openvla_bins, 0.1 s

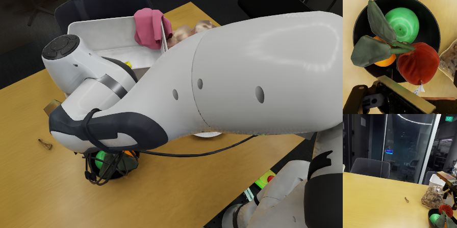R -194 51 681, 1 49 87, -65 -66 38, 84. Camera 763, 0 -49 -87

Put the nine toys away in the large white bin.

128 132 137 128 128 128 253
